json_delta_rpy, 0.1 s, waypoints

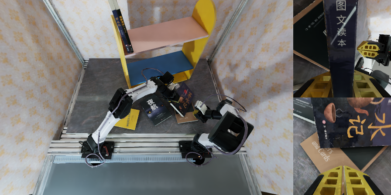R 205 -326 55, 36 55 -75, 83 -56 -1, 0. L 281 -206 91, -29 -72 -63, -32 -55 77, 15. Camera -112 1 854, 48 0 -87, -1 -100 0

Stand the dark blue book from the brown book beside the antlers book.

{"right": {"position": {"x": -3.2, "y": -6.4, "z": 10.2}, "rotation": {"roll": -0.4, "pitch": 0.8, "yaw": 0.1}}, "left": {"position": {"x": 0.9, "y": -1.0, "z": 21.2}, "rotation": {"roll": -2.0, "pitch": -0.6, "yaw": -0.5}, "grip": 0.00}}
